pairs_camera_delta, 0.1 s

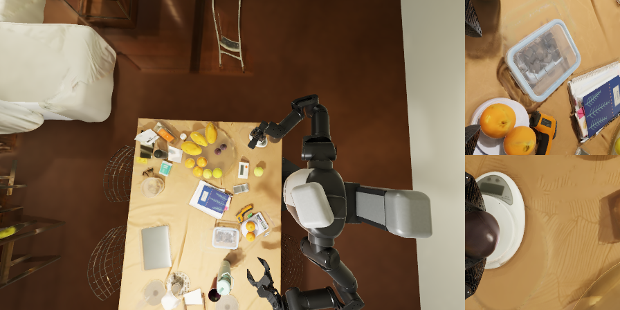R 178 -131 1209, -1 10 99, -85 -52 5, 48. L 126 696 1033, -47 -36 80, 68 -73 7, 92. Camera 1294, 0 -10 -100

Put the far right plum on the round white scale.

R: position x=+4 y=-2 z=+0 rotation rx=+0.5 ry=+0.0 rz=+0.4 grip=-5 | L: position x=+0 y=+0 z=+0
